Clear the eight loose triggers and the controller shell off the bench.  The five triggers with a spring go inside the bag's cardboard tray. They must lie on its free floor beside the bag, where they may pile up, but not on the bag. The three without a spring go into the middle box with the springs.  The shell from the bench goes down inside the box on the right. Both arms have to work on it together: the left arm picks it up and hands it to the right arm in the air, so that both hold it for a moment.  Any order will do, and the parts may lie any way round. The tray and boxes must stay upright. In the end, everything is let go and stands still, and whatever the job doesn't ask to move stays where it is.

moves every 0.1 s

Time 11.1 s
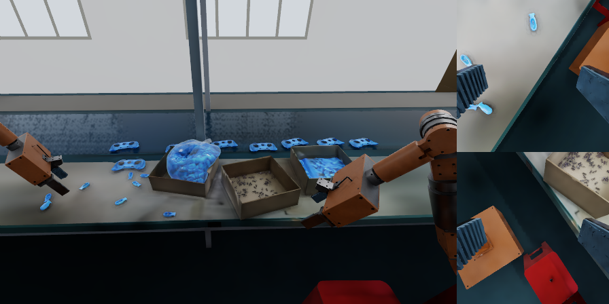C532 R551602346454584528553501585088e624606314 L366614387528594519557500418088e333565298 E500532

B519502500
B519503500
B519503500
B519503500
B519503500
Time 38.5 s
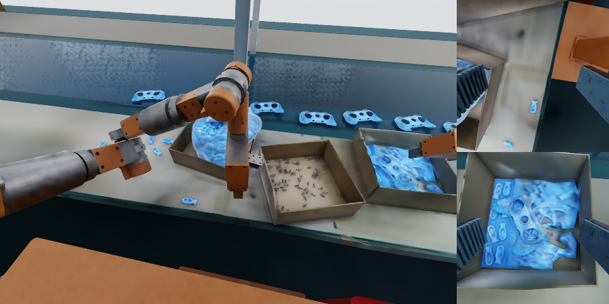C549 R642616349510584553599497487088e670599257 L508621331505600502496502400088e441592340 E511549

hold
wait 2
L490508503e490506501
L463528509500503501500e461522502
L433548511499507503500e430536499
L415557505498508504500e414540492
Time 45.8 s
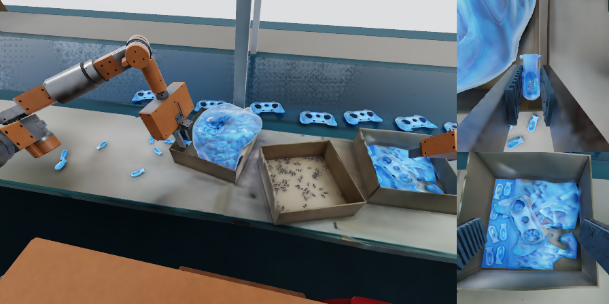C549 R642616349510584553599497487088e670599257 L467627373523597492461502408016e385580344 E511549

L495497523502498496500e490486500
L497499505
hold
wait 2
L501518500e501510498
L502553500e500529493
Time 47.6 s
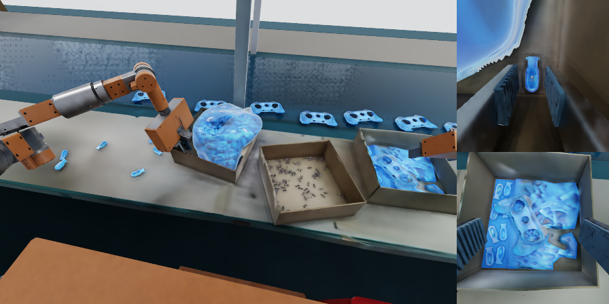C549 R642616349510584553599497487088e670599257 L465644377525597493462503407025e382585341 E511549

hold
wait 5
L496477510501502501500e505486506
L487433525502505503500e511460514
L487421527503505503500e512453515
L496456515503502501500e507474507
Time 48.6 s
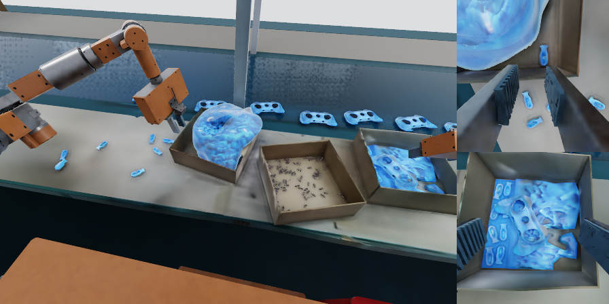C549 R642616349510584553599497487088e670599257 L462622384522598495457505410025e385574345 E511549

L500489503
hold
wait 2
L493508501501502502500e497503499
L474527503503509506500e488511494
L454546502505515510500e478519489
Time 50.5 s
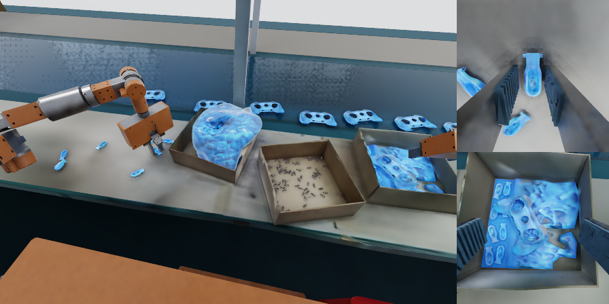C549 R642616349510584553599497487088e670599257 L436651384500600500430500428025e373585338 E511549

L499503499
hold
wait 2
L500500500500499500495
L500500500500499500495
L500500500499500500490
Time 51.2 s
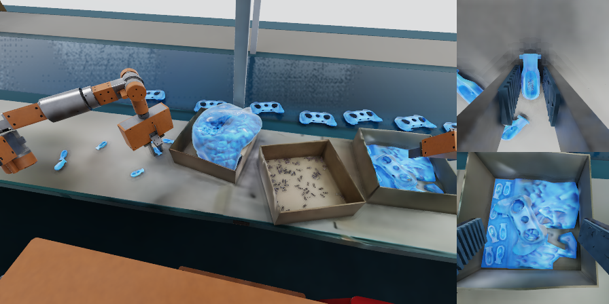C549 R642616349510584553599497487088e670599257 L436652384500600500431500428019e373586338 E511549

L500500500500500500490
L501500500500500500491
L500500500500500500492
L500500500500500500495
L500500500500500500495
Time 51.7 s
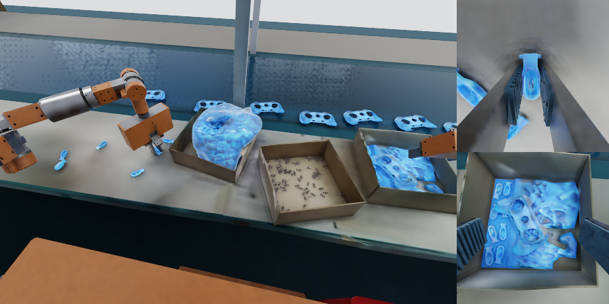C549 R642616349510584553599497487088e670599257 L436652384500600500431500428016e374586338 E511549

L500494501500499500505
L500488501
L500488501e507511499
L500494501e507514498
L503500499
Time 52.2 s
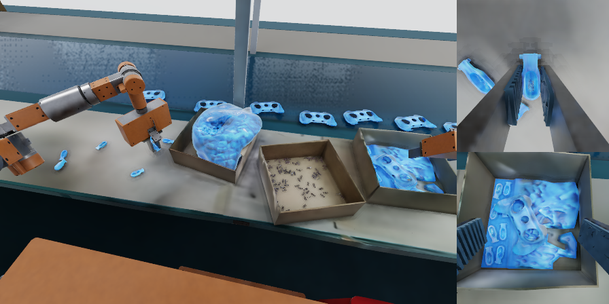C549 R642616349510584553599497487088e670599257 L435648385499600500432499427016e375587338 E511549

hold
hold
hold
L514479498499498497500e506490506
L539440490498495493500e515470515
L543430488499496493500e517465516
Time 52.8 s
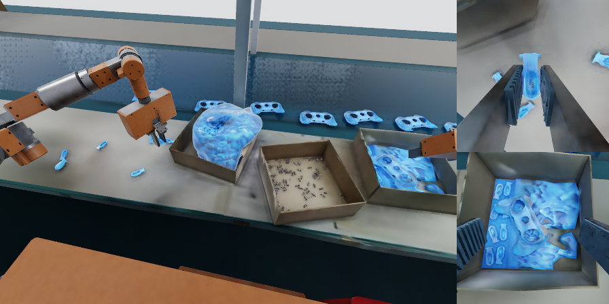C549 R642616349510584553599497487088e670599257 L446633381506600497435502424016e378582341 E511549

L522462495501499496500e509481508
L504491500
hold
hold
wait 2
L518500495498496494500e501499501
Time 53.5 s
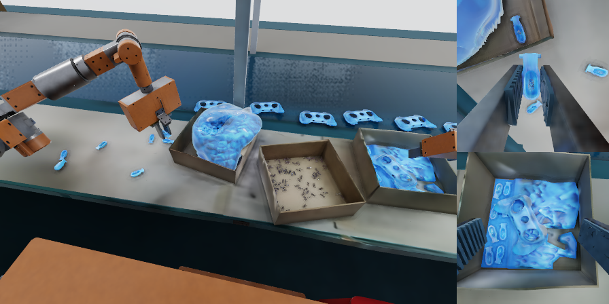C549 R642616349510584553599497487088e670599257 L451627380510599498436505423016e380578343 E511549

L549497484493488484500e501496501
L552494481491487482500e500496501
L525495491496494492500e500498500
L504498499
hold
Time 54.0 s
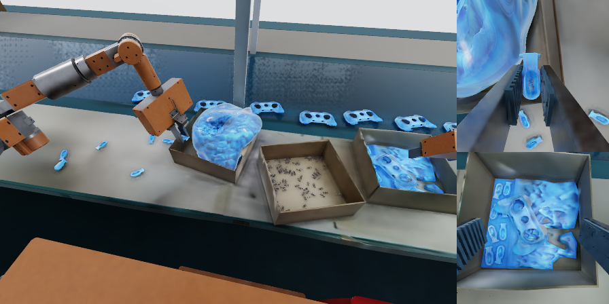C549 R642616349510584553599497487088e670599257 L466626375528596492448508415016e380578343 E511549

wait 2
L500518500e499510497
L499551500e497528492
L498559498e497531490
L498532497e498517494
L499508499
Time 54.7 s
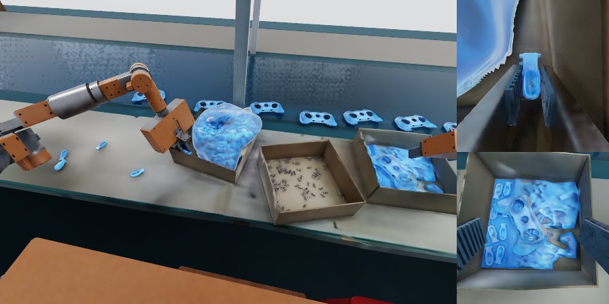C549 R642616349510584553599497487088e670599257 L465644375527596492448507415016e380586340 E511549

hold
hold
hold
L500499500500500500514
L500499500500500499509
hold
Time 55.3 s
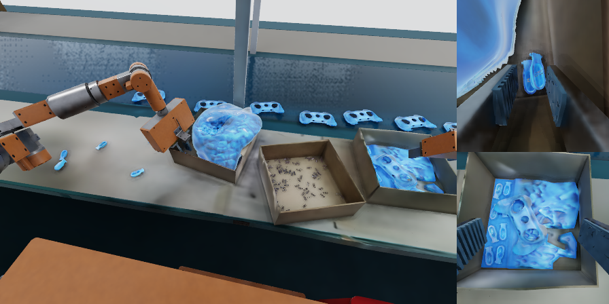C549 R642616349510584553599497487088e670599257 L465643375528596492448508415026e380586340 E511549

hold
hold
hold
hold
hold
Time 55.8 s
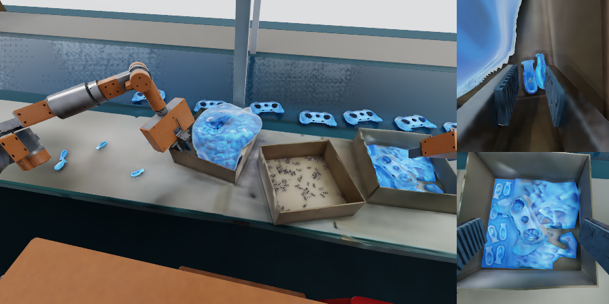C549 R642616349510584553599497487088e670599257 L465643375528596492448508415025e379585340 E511549

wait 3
L495476509e502485505
L487429522e502458512
L487416523501500498500e501451512
L495453512e500473505
L499490503
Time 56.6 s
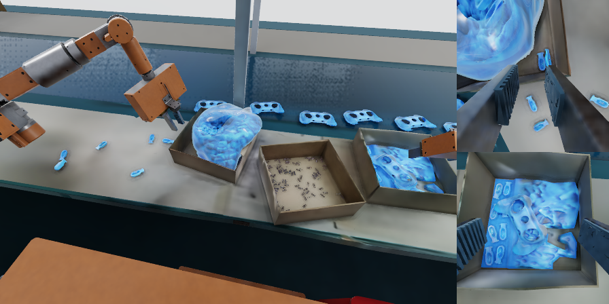C549 R642616349510584553599497487088e670599257 L462618382530595493447510416025e380572344 E511549

hold
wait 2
L496508506500497503500e503502501
L485529519499487509500e509508502
L472550530499477516500e513515502
L465559531500473519500e517519502
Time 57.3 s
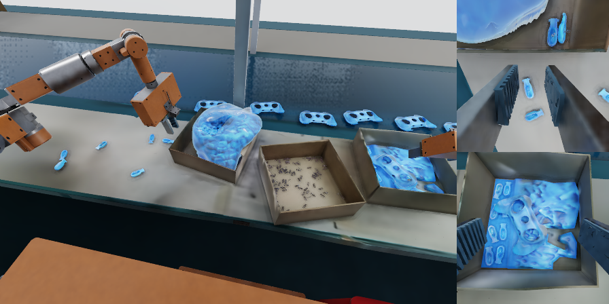C549 R642616349510584553599497487088e670599257 L452633391514599498468503405025e383576344 E511549

L466553524501476518500e516519501
L476534514501485512500e511513500
L492514505500494505500e505505500
L499504500
hold
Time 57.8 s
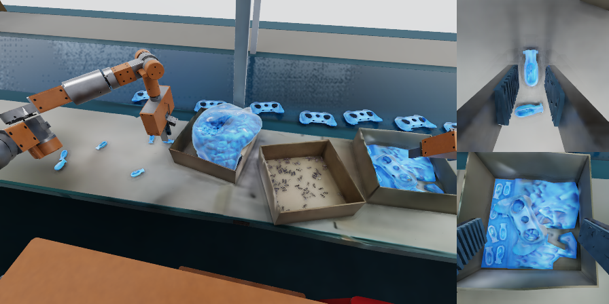C549 R642616349510584553599497487088e670599257 L444645397500600499487499401025e387581344 E511549

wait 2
L500507500e499503499
L500520501500498500500e500510497
L500522500e501512497
L500513499e500507498
L500503500
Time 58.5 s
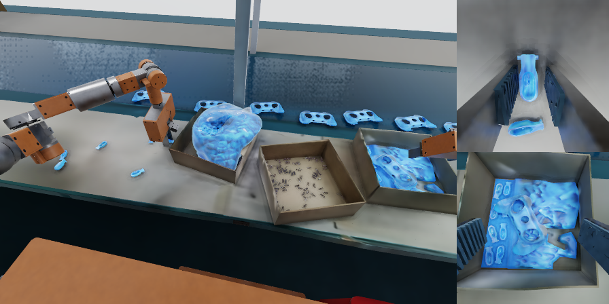C549 R642616349510584553599497487088e670599257 L444652396499600499488499401025e387584344 E511549

hold
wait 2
L501500500500500500495
L500500500500500500495
L500500500500500500490
L500500500500500500490
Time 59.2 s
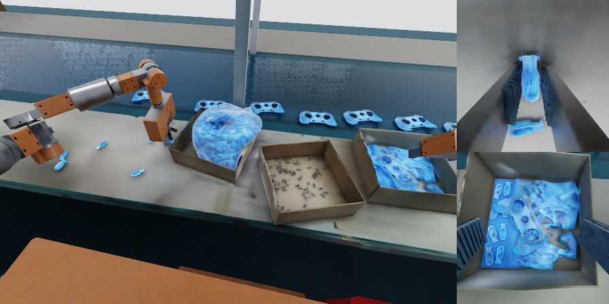C549 R642616349510584553599497487088e670599257 L444652396499600499488499401017e388584344 E511549

L500500500500500500491
L500500500500500500492
L500500500500500500495
L500500500500500500495
L500494500500500499505
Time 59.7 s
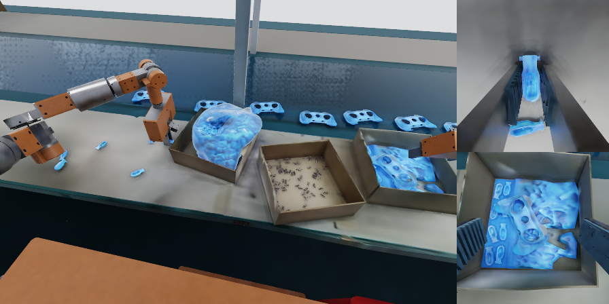C549 R642616349510584553599497487088e670599257 L444652396500600499488499401016e388584344 E511549

L500488500
L500488501e504510498
L500494501e506512498
L502501498
hold
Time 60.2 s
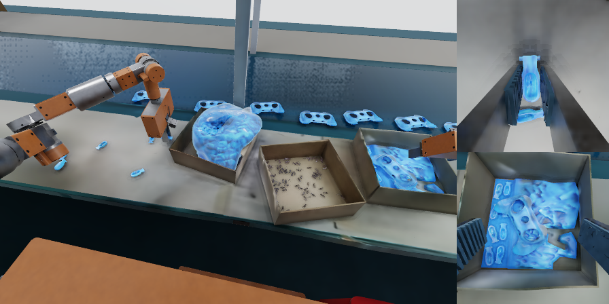C549 R642616349510584553599497487088e670599257 L443648397500600500489500401016e389586343 E511549

hold
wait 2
L506490502e506498502
L520464504501499500500e522492507
L535436502e539485512
L543418497e551479513
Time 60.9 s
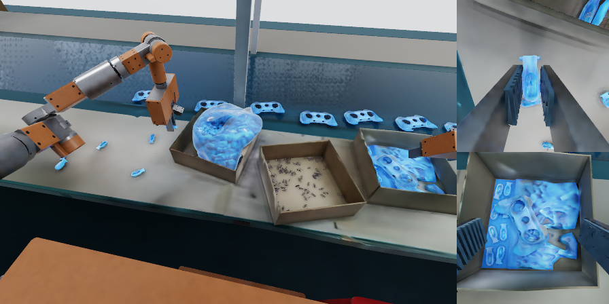C549 R642616349510584553599497487088e670599257 L453630397499600500490500401016e399582346 E511549

L542416491e554476510
L534429486500502499500e547477506
L521455488e531485503
L510482495e513494501
L503496499
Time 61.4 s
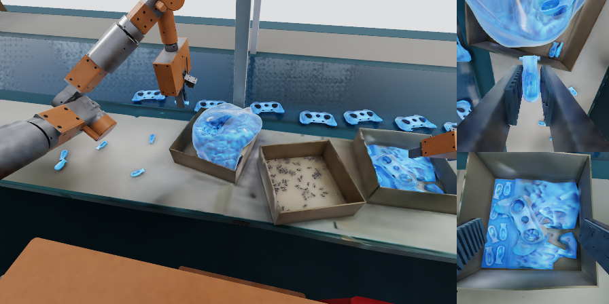C549 R642616349510584553599497487088e670599257 L465605392501600500487500401016e419574349 E511549

hold
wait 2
L530498489502504499500e517502499
L595491459508512495500e553504494
L638483427511519491500e579505486
L586488448507513494500e550503489
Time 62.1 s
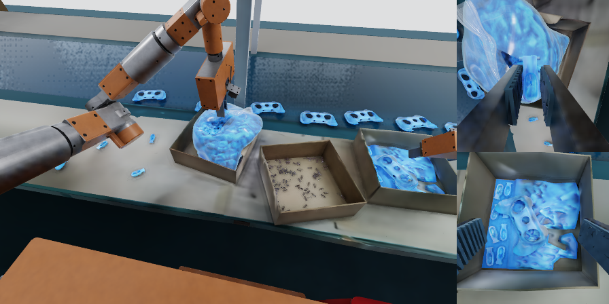C549 R642616349510584553599497487088e670599257 L501600375509599510472512405016e436575346 E511549

L549491464504508495500e530501492
L525495481502503497500e515501495
L510498491
hold
hold
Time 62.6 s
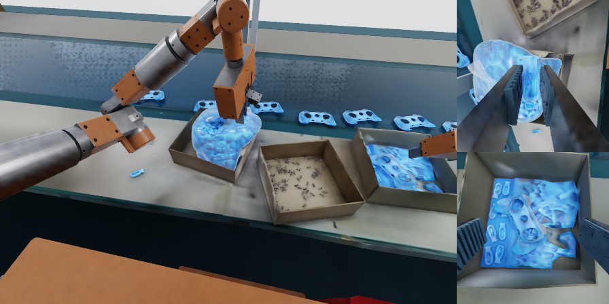C549 R642616349510584553599497487088e670599257 L511599367513598512468516407016e444577343 E511549

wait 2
L511511499e506506497
L539541494499500498500e519521489
L568575484500500496500e532539477
L585593471502501494500e541549466
L586591461503504494500e541548460
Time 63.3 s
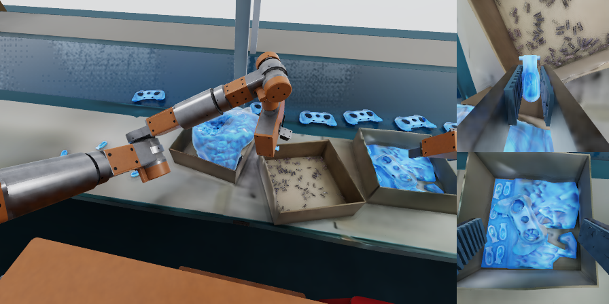C549 R642616349510584553599497487088e670599257 L540630361521597515470521407016e455590335 E511549

L573572458503505494500e536538462
L546544468502504496500e522524474
L518517485e509510489
L503503497
hold
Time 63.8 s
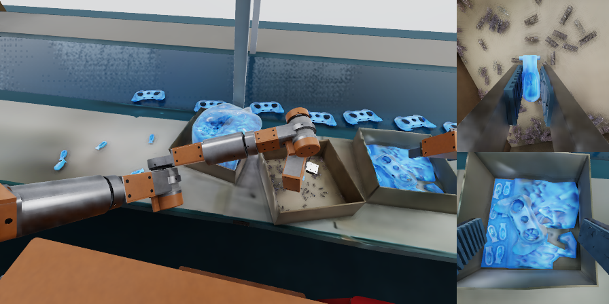C549 R642616349510584553599497487088e670599257 L557645350526595516467524409016e465600325 E511549

hold
hold
L500500500500500500518
L500500500500500500518
L500500500500500500511
hold
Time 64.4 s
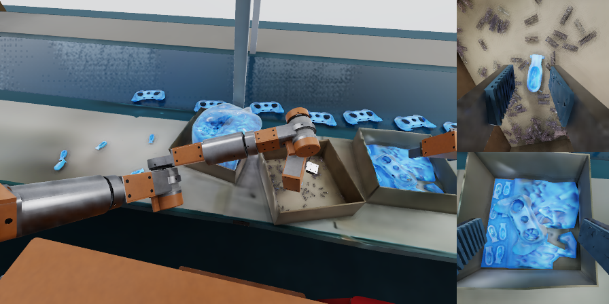C549 R642616349510584553599497487088e670599257 L557645350526595516467524409033e464599325 E511549

hold
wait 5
L491492504498497500500e494497506
L467471513495490502500e482485520
L439443523492482504500e468469534
L421421526491479505500e458456541
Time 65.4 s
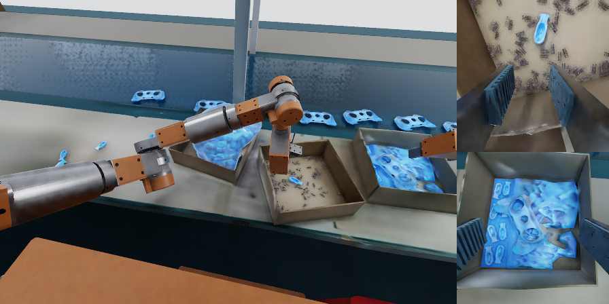C549 R642616349510584553599497487088e670599257 L538629356518598510483513402033e456592333 E511549

L416412521494481504500e454449539
L425420514498485504500e459453530
L450446509500490503500e474468517
L480478504501496501500e489487506
L496496501
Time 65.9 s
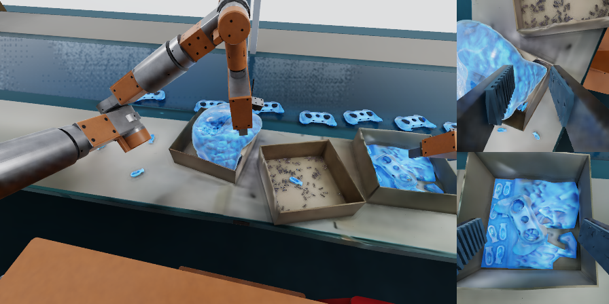C549 R642616349510584553599497487088e670599257 L512602361512599510502509400033e440575345 E511549

hold
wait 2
L493502503499499500500e493501502
L473507511499496500500e472503507
L446512520498492500500e446506511
L424516524498489501500e426506510
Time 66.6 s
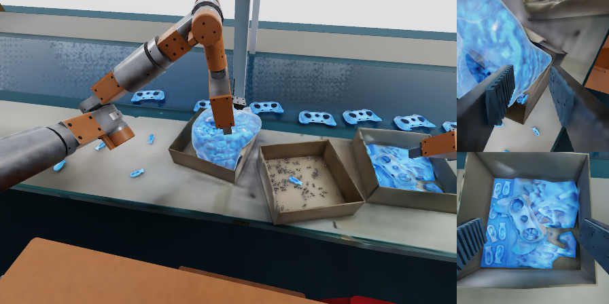C549 R642616349510584553599497487088e670599257 L496605366511599508510507401033e426576347 E511549

L412517521498487502500e414503505
L409515514497487502500e412500498
L415511506497489502500e419497492
L431508500498491502500e436495489
L457505499499494502500e461496491
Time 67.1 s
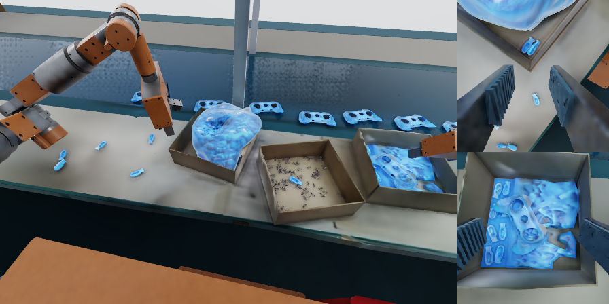C549 R642616349510584553599497487088e670599257 L456611370506600505528504404033e389576346 E511549

L483502499e485498496
L497500500
hold
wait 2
L490508507499495500500e491501497
L461529525495483499500e467504488
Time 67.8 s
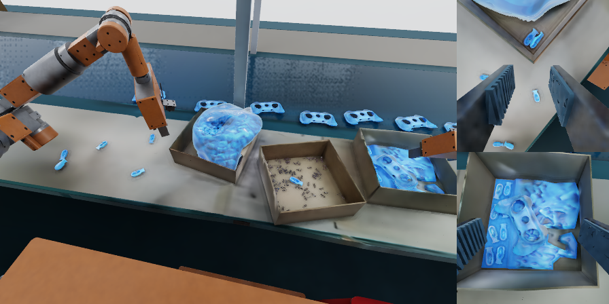C549 R642616349510584553599497487088e670599257 L451614372507600504535501406033e381576343 E511549

L420554543492468500500e441505475
L380568549493459502500e427501463
L355566542496457504500e427495457
L358551527498463506500e440491459
L400530511500476506500e464491473
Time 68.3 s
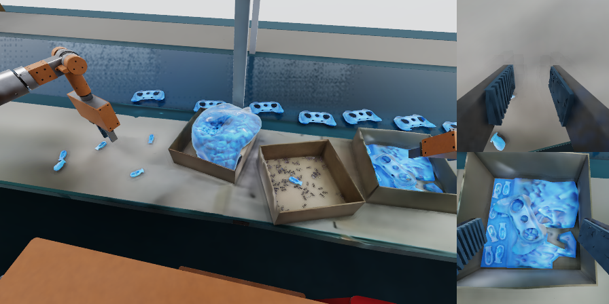C549 R642616349510584553599497487088e670599257 L389643392501600499586499448033e351575326 E511549

L458511502500491503500e485496488
L492502499
hold
hold
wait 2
L501507501e501503500
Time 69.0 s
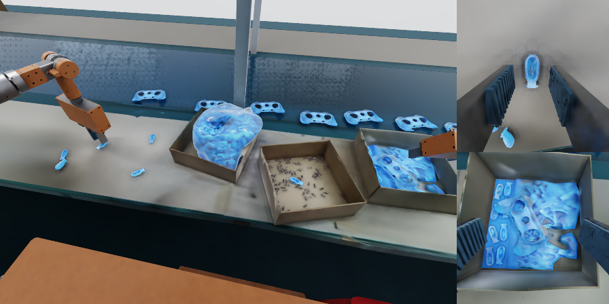C549 R642616349510584553599497487088e670599257 L384645392499600500588500452033e348574324 E511549

L501521502500502500500e503509500
L501524502e503510500
L500513500e501505500
L500503500
hold
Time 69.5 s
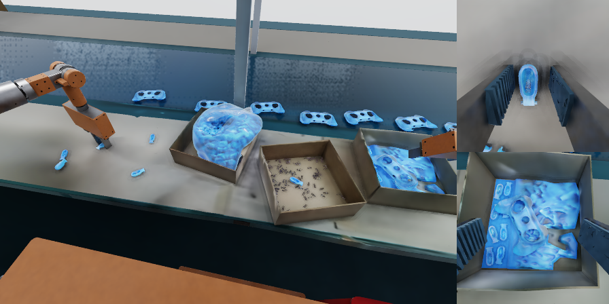C549 R642616349510584553599497487088e670599257 L384652392499600499587500450033e349577324 E511549

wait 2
L500500500500501500495
L500500500500501500495
L500500500500500500490
L500500500500500500490
L500500500500500500490
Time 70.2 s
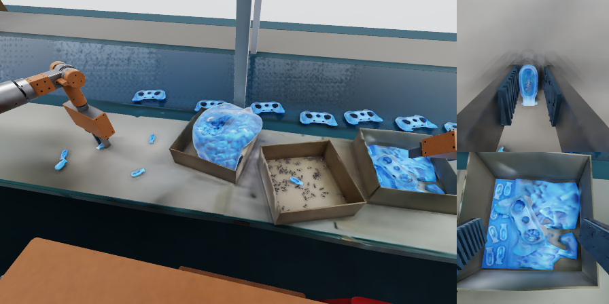C549 R642616349510584553599497487088e670599257 L384652392499600499586500450021e349577324 E511549

L500500500500500500490
L500500500500500500490
L500500500500500500492
L500500500500500500492
L500500500500500500495
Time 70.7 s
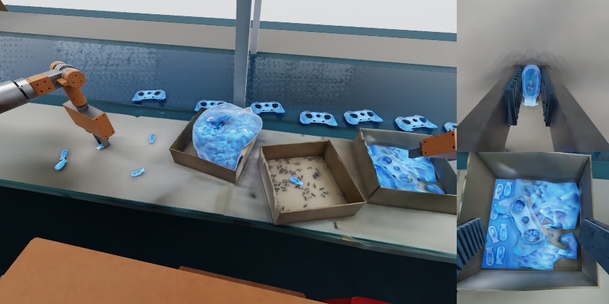C549 R642616349510584553599497487088e670599257 L384652392499600499586500450016e349576324 E511549

L500500500500500500505
L500494500
L501488500
L501487501501501499500
L500493501e500505499
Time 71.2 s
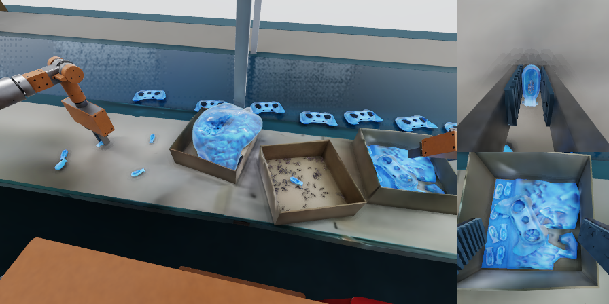C549 R642616349510584553599497487088e670599257 L385648393500600500586500449016e349576324 E511549

Le502507500
hold
hold
hold
hold
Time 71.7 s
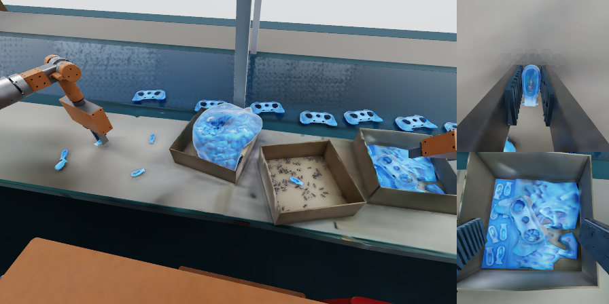C549 R642616349510584553599497487088e670599257 L384648393500600500586500450016e349577324 E511549

hold
L505499500e503501502
L519497500e507501506
L537493500501498499500e514502511
L553488500502497498500e519503515
L564483497502498498500e525502519
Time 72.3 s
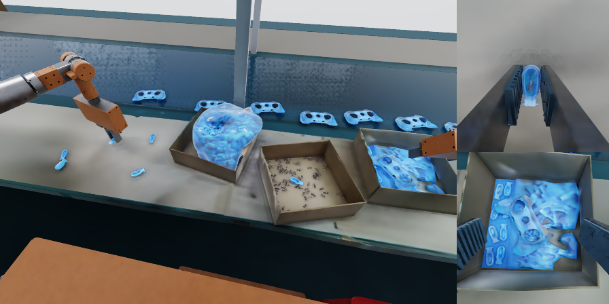C549 R642616349510584553599497487088e670599257 L401644393502600502588499452016e355578329 E511549

L573479494503498498500e530501521
L578475491504498498500e534500522
L578472486505498498500e536498522
L576470483505497497500e537495521
L571470480505497497500e537493519
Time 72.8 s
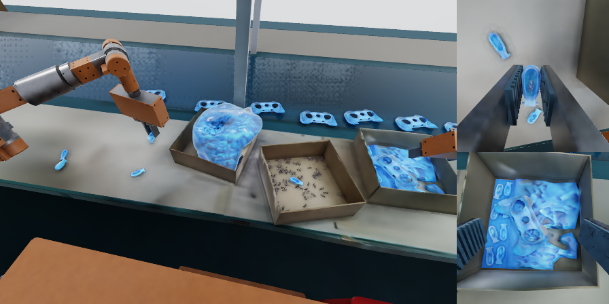C549 R642616349510584553599497487088e670599257 L440631386505599509591499458016e372577340 E511549

L563470478506498497500e536492517
L554473478505498497500e532492514
L543477480504499498500e528493511
L531483485504499499500e522494508
L519490491e512496504
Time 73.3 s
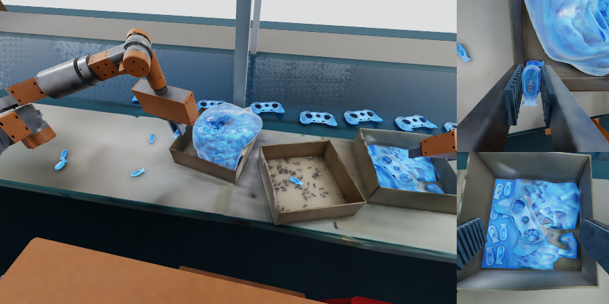C549 R642616349510584553599497487088e670599257 L464619376509598517592499461016e386574346 E511549

L507496496e504498501
L501499499
hold
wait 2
L501515502e498512497
L501550504e497537491
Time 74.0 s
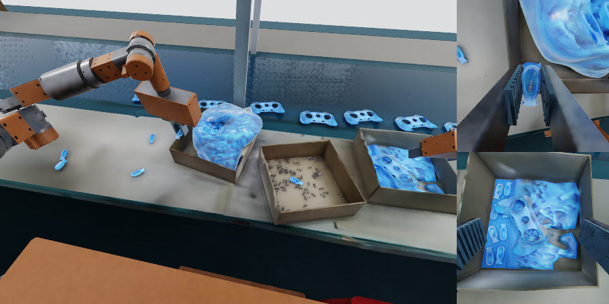C549 R642616349510584553599497487088e670599257 L465623377509598519592499461016e387576345 E511549

L499576501e495556484
L497565496e495547484
L498531495e497522491
L499507498
hold
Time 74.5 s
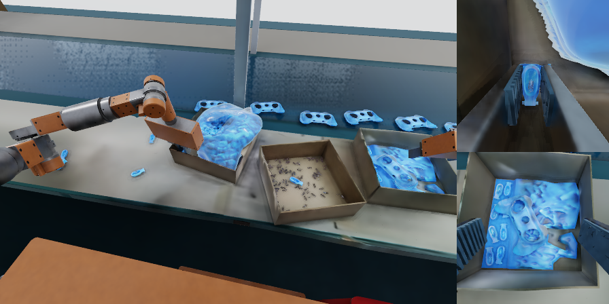C549 R642616349510584553599497487088e670599257 L464644376508598517592500461016e387591341 E511549

hold
hold
L500500500500500499514
L500500500500500499509
hold
hold
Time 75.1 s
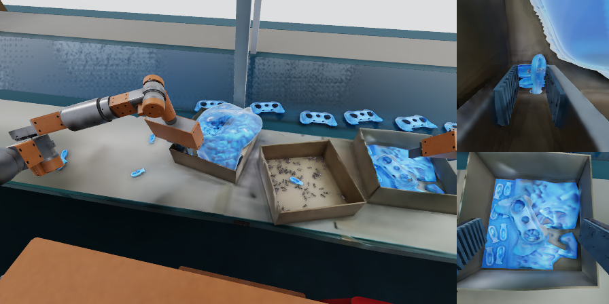C549 R642616349510584553599497487088e670599257 L465643376509598518592499461025e386591341 E511549

hold
hold
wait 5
L497486497500501500500e497493501
L488455488502503500500e488480503
L480434482504504499500e481470504
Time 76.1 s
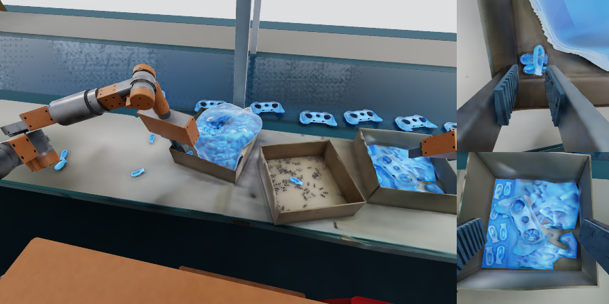C549 R642616349510584553599497487088e670599257 L461632372510598518591499458025e384587341 E511549

L481446485504504499500e483474502
L491476494e493488501
L499495499
hold
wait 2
L494504501499499501500e496500498
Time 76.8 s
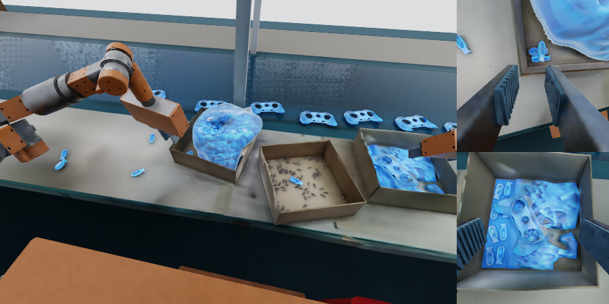C549 R642616349510584553599497487088e670599257 L458622370511597521589500455025e378581341 E511549

L477513504497499502500e482499493
L454524507493498503500e463497484
L431532509491496504500e447494475
L413535508490495504500e438489466
L399534503490494503500e433483457
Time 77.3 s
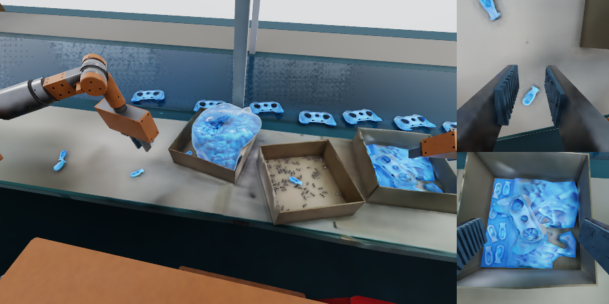C549 R642616349510584553599497487088e670599257 L426636373505600507591498459025e357577330 E511549

L390529499491493502500e434476451
L385521495493492502500e440469447
L387512491496491503500e449464447
L396504488498492503500e459462450
L411497488500493503500e470464457
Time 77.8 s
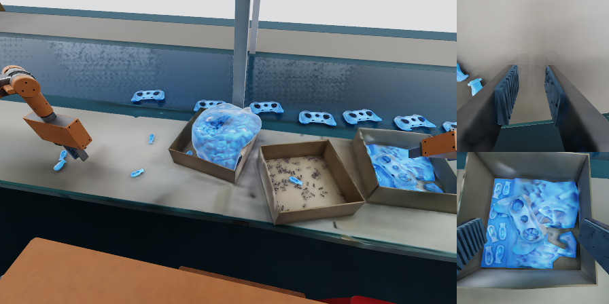C549 R642616349510584553599497487088e670599257 L372644369502600499596498471025e331562305 E511549

L432494489501494503500e480471467
L459495492500497502500e489482480
L483498497e496493493
L497499500
hold
